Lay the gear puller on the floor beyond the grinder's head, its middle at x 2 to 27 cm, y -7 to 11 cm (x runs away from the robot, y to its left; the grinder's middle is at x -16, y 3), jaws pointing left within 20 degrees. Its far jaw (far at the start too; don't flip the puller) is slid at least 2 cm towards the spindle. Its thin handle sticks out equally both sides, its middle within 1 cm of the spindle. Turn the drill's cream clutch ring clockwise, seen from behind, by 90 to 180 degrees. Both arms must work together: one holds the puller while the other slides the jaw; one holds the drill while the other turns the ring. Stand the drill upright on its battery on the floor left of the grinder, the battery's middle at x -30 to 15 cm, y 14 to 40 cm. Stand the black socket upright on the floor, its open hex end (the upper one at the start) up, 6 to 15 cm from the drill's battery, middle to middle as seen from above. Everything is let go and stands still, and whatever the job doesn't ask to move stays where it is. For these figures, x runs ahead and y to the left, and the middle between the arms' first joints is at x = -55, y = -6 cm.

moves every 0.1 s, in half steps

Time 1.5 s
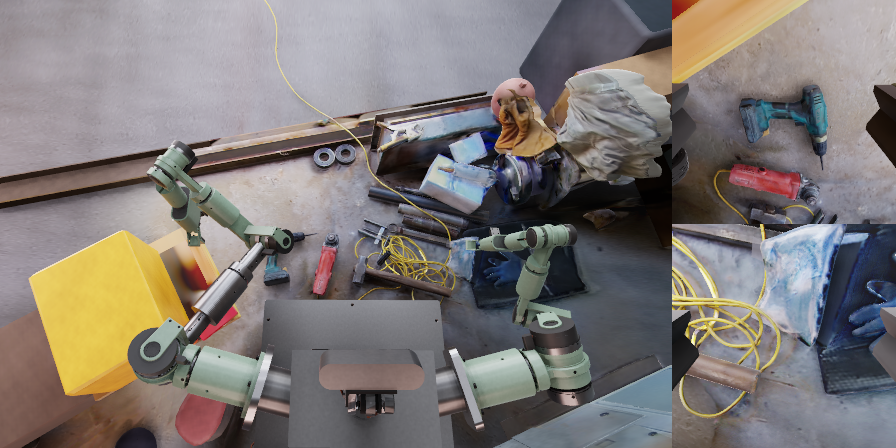C568 R627805352498597523600503497077e645785292 L398772354498600500498500600077e448744337

R496502501e499500501
R480502509499502504500e490500507
R465508513496506507500e485500513
R448516519496508510500e479500516
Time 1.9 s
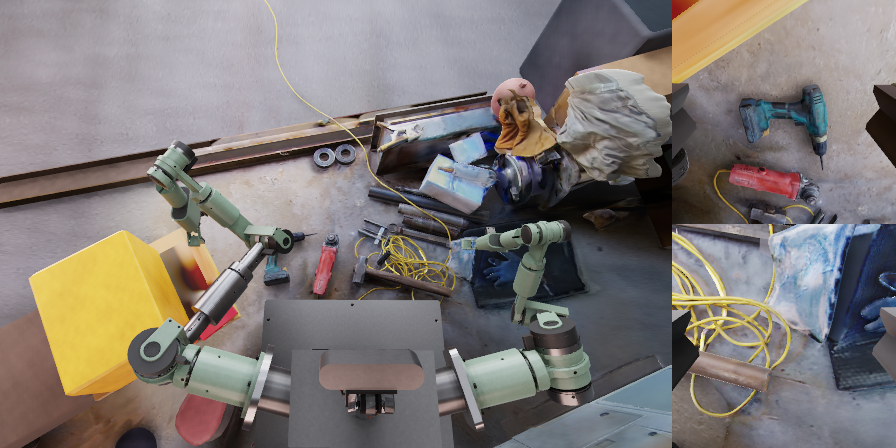C568 R624807353497598521600504494077e644785293 L398772354498600500499500600077e448744337

R434520522495510511500e472502517
R423524523490512510500e465500525
R410528524490514510500e461498529
R403532523489516509500e458498529
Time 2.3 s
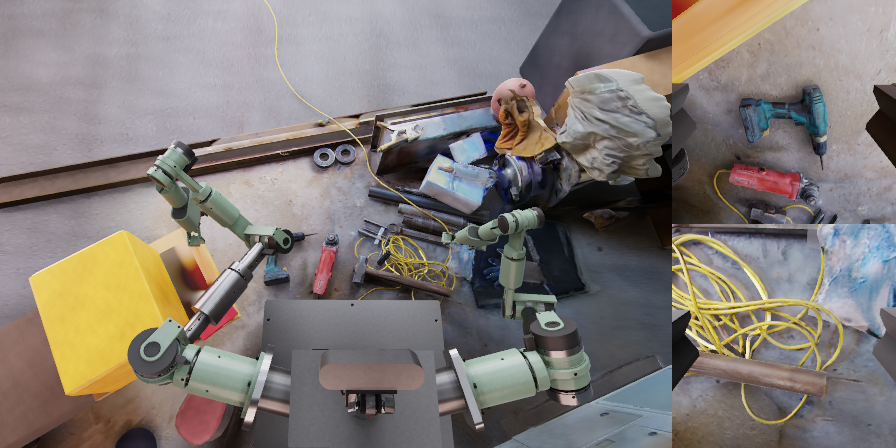C568 R609813357492599515598510482077e638786297 L398772354498600500499500600077e448744337

R397534520487518507500e455496532
R394536517487520507500e452494532
R393538513487522504500e450492532
R393540508489522500500e450488535
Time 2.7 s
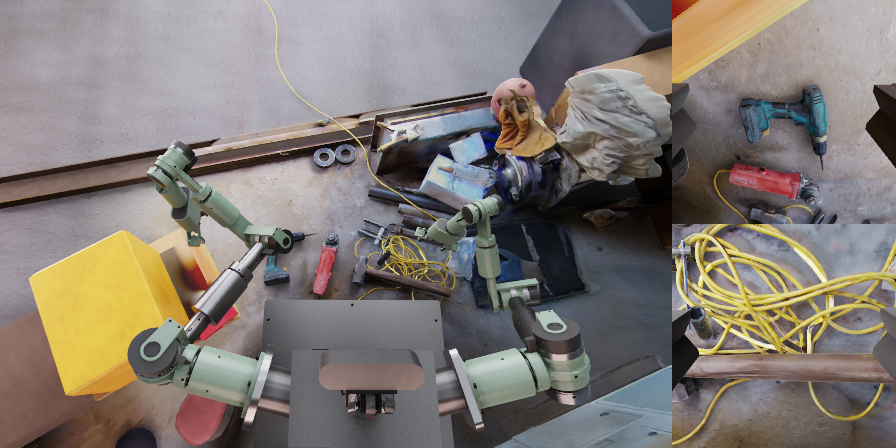C568 R585824360492599506592510461077e627784304 L398772354498600500499500600077e448744337

R397540506489522497500e450486535
R405538503490522496500e448484533
R415538501493524493500e451484531
R424538501496524490500e454482531
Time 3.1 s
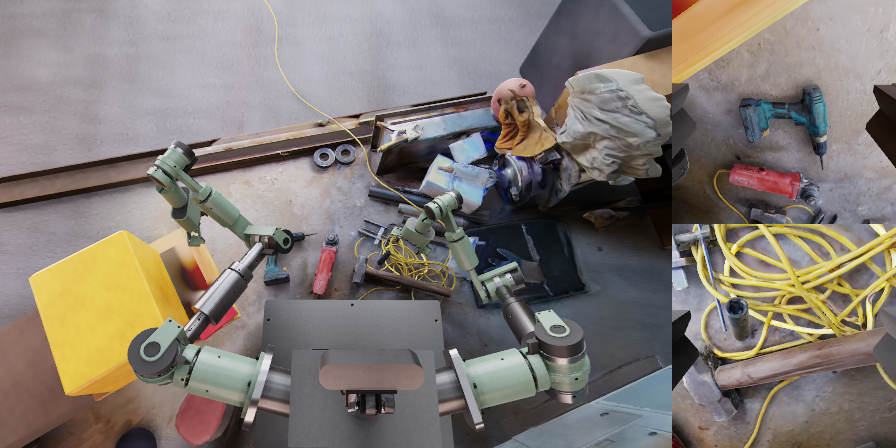C568 R567833360498600500582502443077e617781310 L398772354498600500499500600077e448744337

R432536501497522489500e457482528
R443532501498522490500e459482525
R455528504501520490500e465484522
R465526505504518490500e468484519
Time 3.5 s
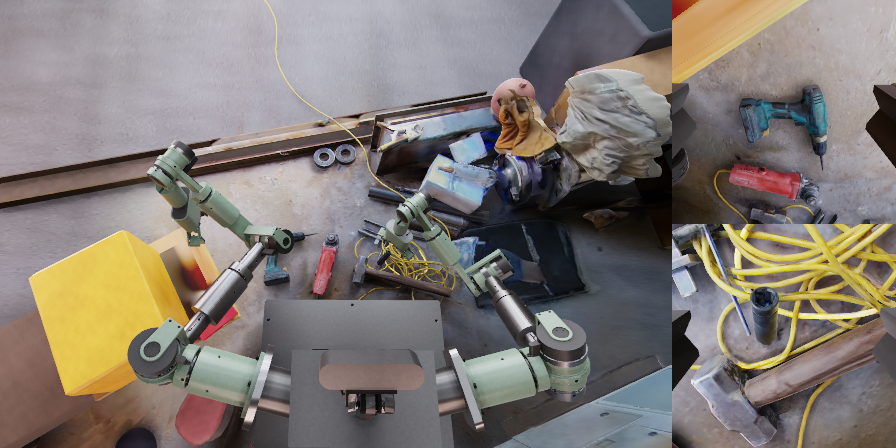C568 R558841361506600499572495431077e610778315 L398772354498600500499500600077e448744337

R469520506504516493500e473486516
R476514507503512494500e476486513
R483508506503508494500e482490510
R486502503e489494506
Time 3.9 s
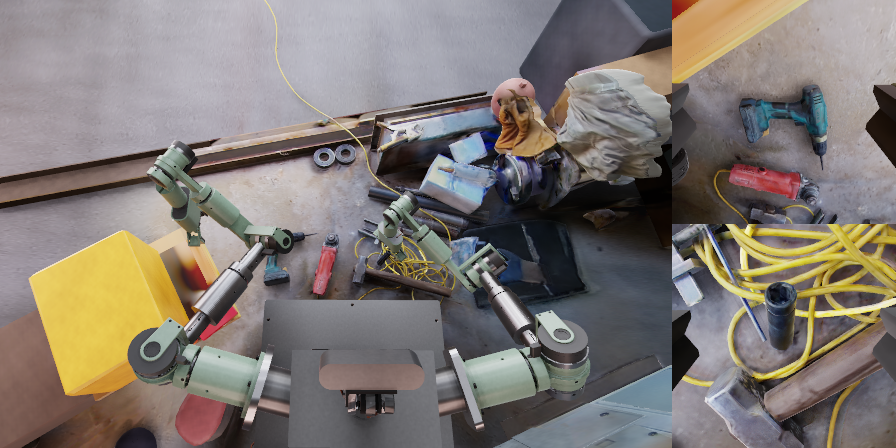C568 R554845361512599501564493424077e605776317 L398772354498600500499500600077e448744337

R490498502e496496504
R493496502
R493494502
R493494502
R493494502
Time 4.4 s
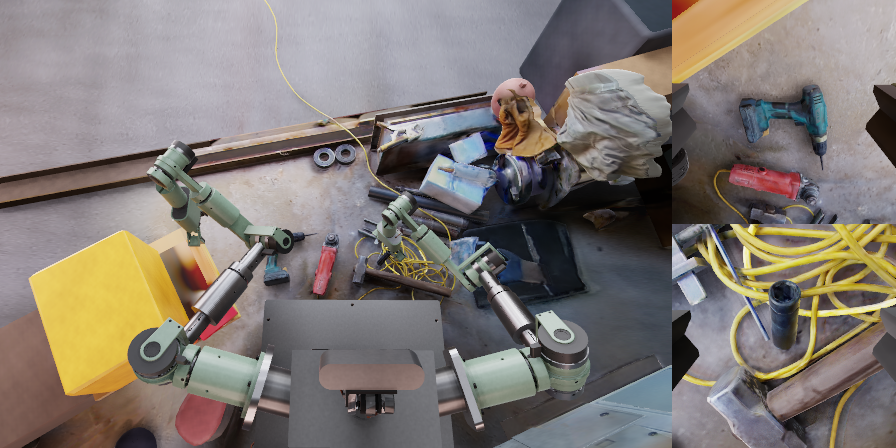C568 R553845362513599501564493424077e605776318 L398772354498600500499500600077e448744337

R496496501
hold
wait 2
R497510494503498506460
R497522489506492508460
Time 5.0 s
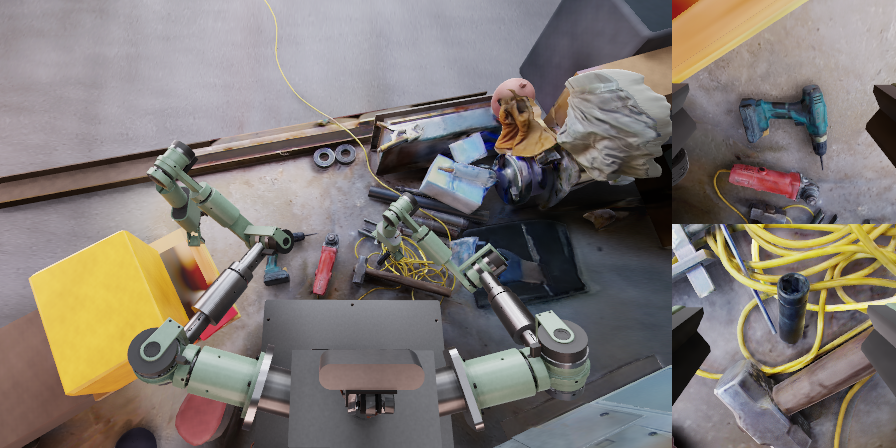C568 R552846361509600503566496425060e606777317 L398772354498600500499500600077e448744337

R498526487507490510464
R498516493504494507483
R500516494503496503500
R498520493504494504505
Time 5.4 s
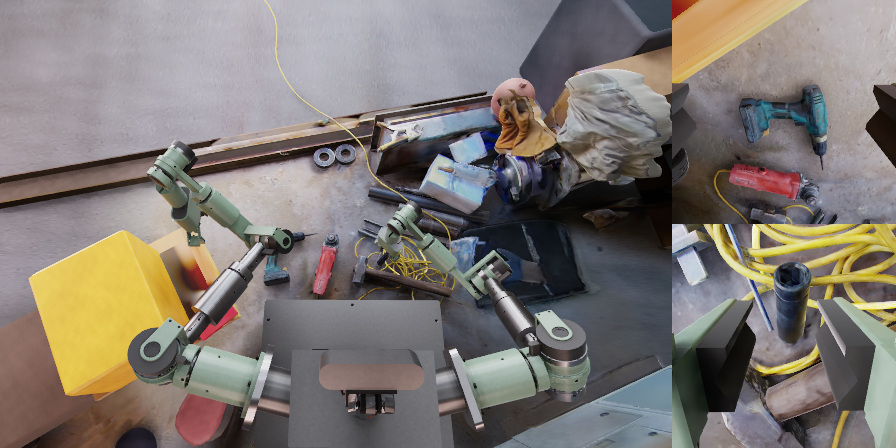C568 R551850360504600507570502428031e610780312 L398772354498600500499500600077e448744337

R498522493503494506500
R500520494501496504500
R500518497
R500516500
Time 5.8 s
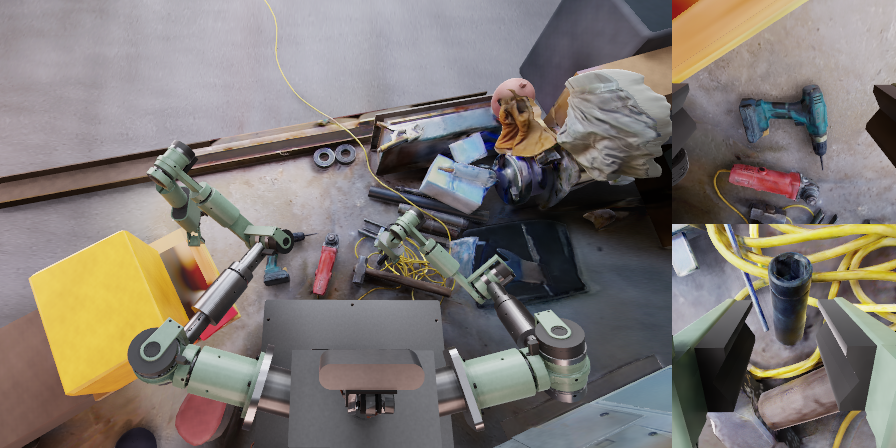C568 R551854359502600509571505430031e613782310 L398772354498600500499500600077e448744337

R501514501
R500514500
R500512500
R500512500501500501500
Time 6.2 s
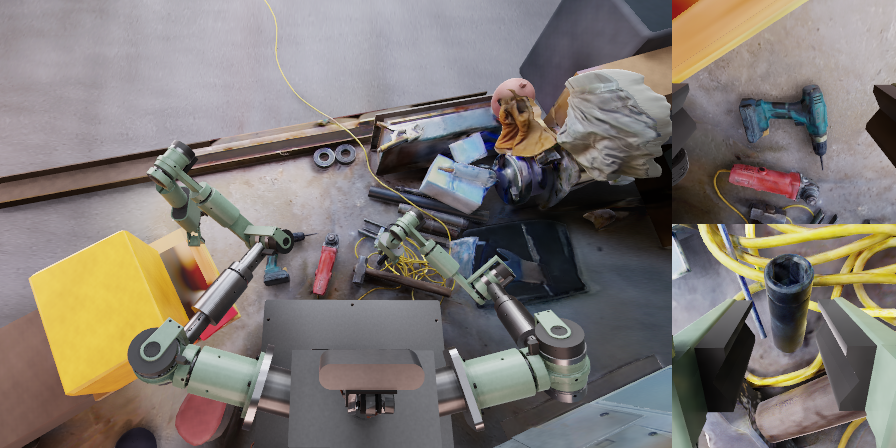C568 R551857359501600509571505430031e613783309 L398772354498600500499500600077e448744337

R500508500
R500508500
R501508501
R501508501
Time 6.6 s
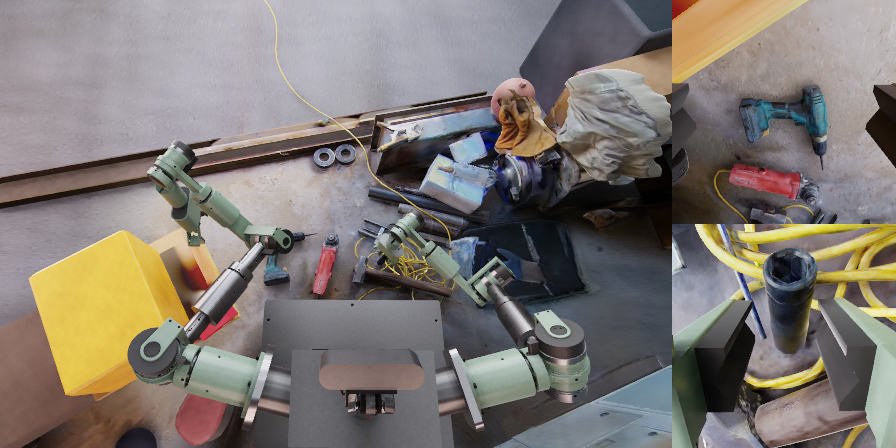C568 R551858359500600509571506430031e614783308 L398772354498600500499500600077e448744337

R500508500
R499506501
R499504501
R500504500
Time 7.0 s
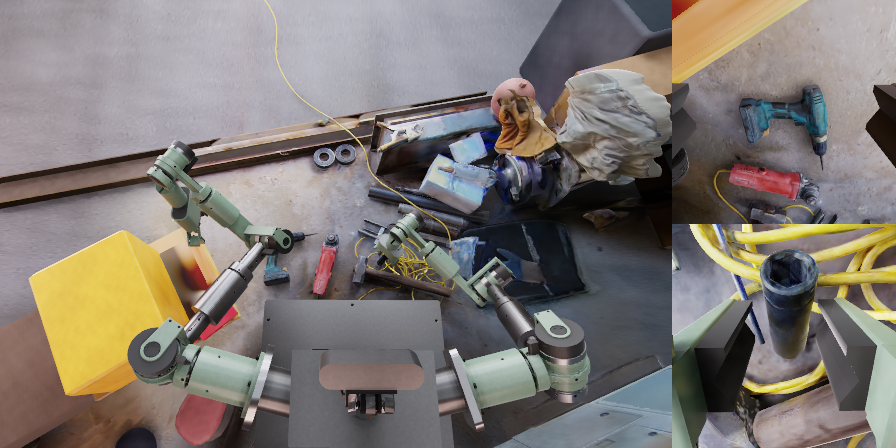C568 R551860359501600509571506430031e613783308 L398772354498600500499500600077e448744337

R500506500
R501506501
R501504501
R500504500
